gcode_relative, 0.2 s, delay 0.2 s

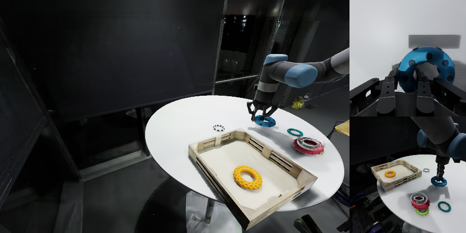R 621 -114 60, 1 -1 -100, -82 -57 0, 27. Camera 292 558 430, 76 -43 -49, -50 -87 -2

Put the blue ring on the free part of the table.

G91 G1 X6.6 Y-2.3 Z-0.8 A0.0 B0.0 C0.0 S0.4
